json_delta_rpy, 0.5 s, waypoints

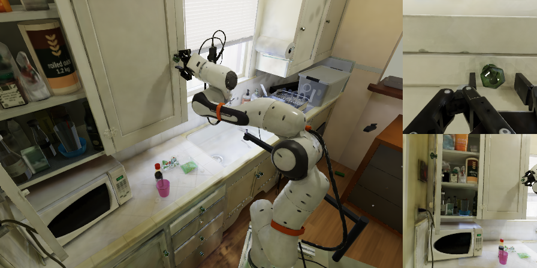R 580 -378 719, 91 -41 0, -1 -1 -100, 52. Camera 57 515 1028, 33 -74 -58, -91 -41 0

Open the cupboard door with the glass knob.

{"arm": {"position": {"x": -0.3, "y": -5.5, "z": 4.7}, "rotation": {"roll": 0.6, "pitch": -0.6, "yaw": -0.6}, "grip": 0.14}}
